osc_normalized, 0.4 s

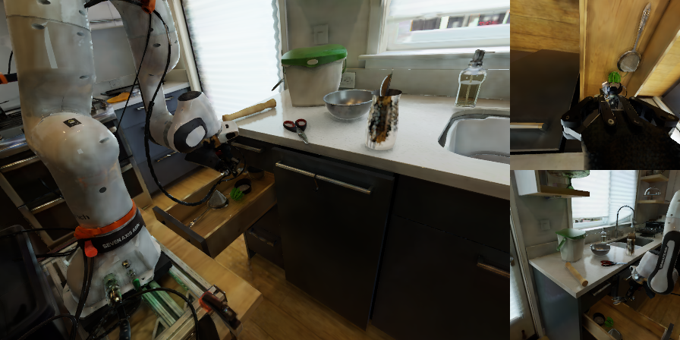R 431 81 -108, 33 7 -94, -11 99 4, 23. Camera -81 -571 368, 60 62 -50, 66 -74 -13

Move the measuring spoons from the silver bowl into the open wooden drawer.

[0.163, -0.004, -0.241, -0.004, -0.038, 0.007, 1.00]
